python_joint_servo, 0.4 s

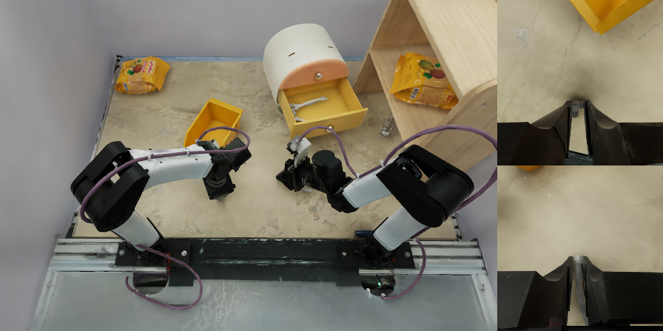R joints 40 92 16 49 -11 8, 241 -57 26, 55 70 -45, 70 -68 -21, 13. L joints -47 90 47 -42 -17 -69, 181 131 19, 26 13 -96, 37 -93 -3, 18. Camera -168 31 879, 46 1 -89, 1 -100 -1
right.servo_j([0.694, 1.599, 0.274, 0.861, -0.190, 0.133])
right.gripper.move(0.013)
left.servo_j([-0.824, 1.570, 0.826, -0.738, -0.291, -1.198])
left.gripper.move(0.018)

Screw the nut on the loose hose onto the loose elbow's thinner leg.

right.servo_j([0.735, 1.443, 0.309, 0.739, -0.133, 0.154])
right.gripper.move(0.000)
left.servo_j([-0.824, 1.500, 0.931, -0.869, -0.309, -1.194])
left.gripper.move(0.000)
